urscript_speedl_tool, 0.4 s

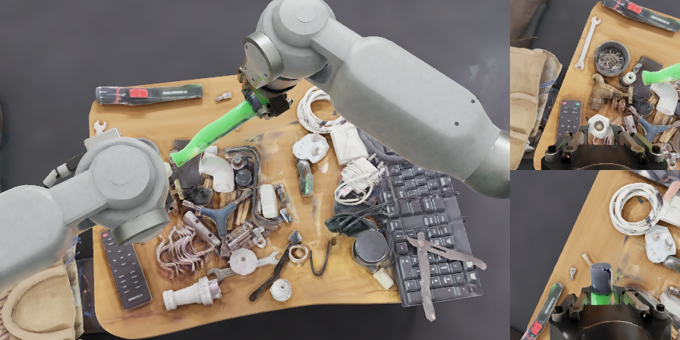R -2 909 478, -17 96 20, 56 26 -78, 30. L -164 894 285, -10 98 19, 89 0 45, 28. Camera 1009, 0 93 37, 100 0 0

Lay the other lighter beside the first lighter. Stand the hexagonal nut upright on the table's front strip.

speedl(in_tool([-0.047, -0.068, 0.019, 0.16, 0.09, 0.46]), a=5) # right
rq_move(255) # right
speedl(in_tool([-0.110, -0.057, -0.021, -0.09, -0.01, 0.45]), a=5) # left
rq_move(255) # left
